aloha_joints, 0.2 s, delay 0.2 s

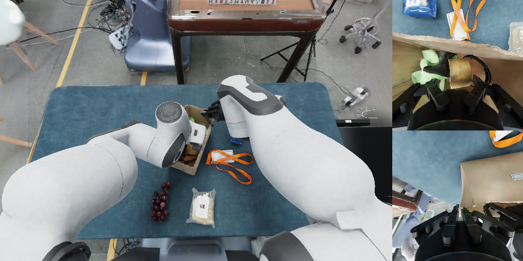R joints 13 24 -1 -117 80 145 16, 637 -47 154, 32 64 -70, -89 45 0, 6. L joints -11 20 -11 -129 1 154 33, 517 30 87, 6 -8 -99, -98 17 -8, 84. Camera 250 -20 880, 39 1 -92, 3 -100 0
[-0.197, 0.344, -0.187, -2.260, 0.018, 2.683, 0.577, 0.99, 0.225, 0.413, -0.024, -2.038, 1.394, 2.524, 0.281, 0.07]

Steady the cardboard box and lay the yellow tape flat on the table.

[-0.171, 0.368, -0.203, -2.213, 0.020, 2.646, 0.660, 0.52, 0.225, 0.413, -0.024, -2.038, 1.394, 2.524, 0.281, 0.00]
